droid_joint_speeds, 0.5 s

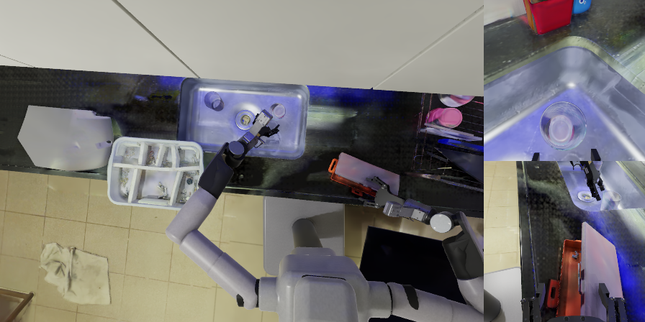R joints -71 71 60 -129 47 12 48, 304 -183 219, 32 75 -58, 94 -31 13, 70. L joints -79 53 100 -86 -79 26 -8, 569 170 97, 51 -45 -73, -66 -75 1, 70. Camera 436 117 1442, -2 12 -99, -1 -99 -12

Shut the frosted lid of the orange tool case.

[0.06, -0.11, -0.39, 0.13, -0.19, -0.42, 0.08, 0.00, -0.35, 0.39, -0.21, -0.45, -0.22, 0.33, 0.05, 0.00]
